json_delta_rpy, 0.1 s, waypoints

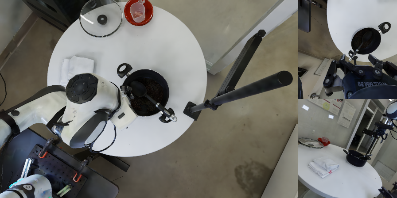R 530 -194 322, 6 -20 -98, 90 43 -3, 88. Camera 515 -289 1036, 12 8 -99, 52 -86 -1

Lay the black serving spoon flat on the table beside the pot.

{"arm": {"position": {"x": 32.2, "y": -43.3, "z": -39.0}, "rotation": {"roll": -0.9, "pitch": -0.7, "yaw": -12.4}}}
